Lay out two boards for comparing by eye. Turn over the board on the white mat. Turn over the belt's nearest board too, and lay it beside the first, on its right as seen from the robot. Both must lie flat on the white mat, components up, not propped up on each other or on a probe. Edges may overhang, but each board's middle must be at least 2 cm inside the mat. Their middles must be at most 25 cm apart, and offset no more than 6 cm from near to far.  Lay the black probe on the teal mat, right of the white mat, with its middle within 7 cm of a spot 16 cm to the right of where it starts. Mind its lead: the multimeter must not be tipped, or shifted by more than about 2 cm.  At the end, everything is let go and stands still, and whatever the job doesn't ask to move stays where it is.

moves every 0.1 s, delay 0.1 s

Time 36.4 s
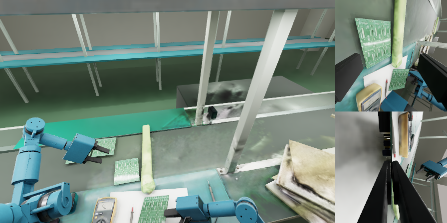C535 R495677319412545511455411507002e593657244 L420661377577562514561421511072e393632301 E500536

R503490500e512499505
R508482499
R511474498
R510477499
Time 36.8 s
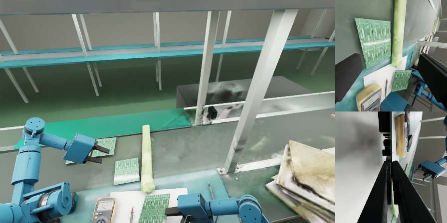C535 R497672319411545511455411507002e596657245 L420661377577562514561421511072e393632301 E500536

R508483500
R504492500
R501497500
hold
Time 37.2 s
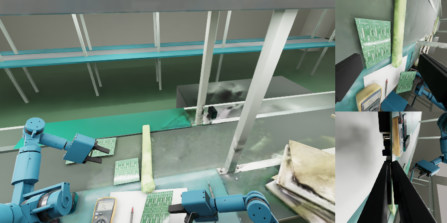C535 R499666318412545511455411507002e598657247 L420661377577562514561421511072e393632301 E500536

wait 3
R499497501506497499499
R499494501511494498499
R498489501521488497499
R497485501530483497499
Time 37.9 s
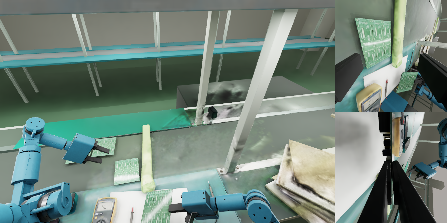C535 R499665319412546511453412492002e600656249 L420661377577562514561421511072e393632301 E500536

R497482502535480496499
R497480503538478495499
R497482503539478496499e511492525
R497485503539478496499e509492522
